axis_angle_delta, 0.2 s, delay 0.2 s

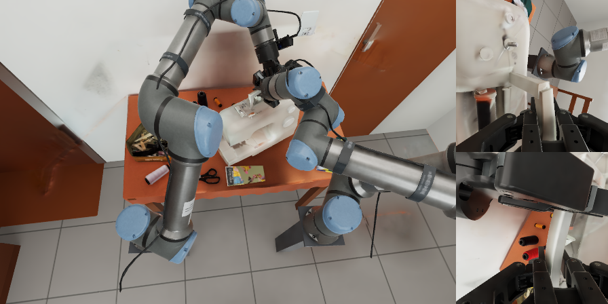R 421 -89 366, 60 23 -77, -58 -54 -61, 20. L 422 -167 359, -66 -33 -67, -58 -35 74, 18. Camera -166 40 1037, 45 -2 -89, -4 -100 0

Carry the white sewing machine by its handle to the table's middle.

right position: -0.1 1.8 0.2; rotation: 0.01 -0.01 -1.00 6.7; gripper: 0.0
left position: -1.2 2.2 0.3; rotation: -0.01 -0.01 -1.00 6.5; gripper: 0.0
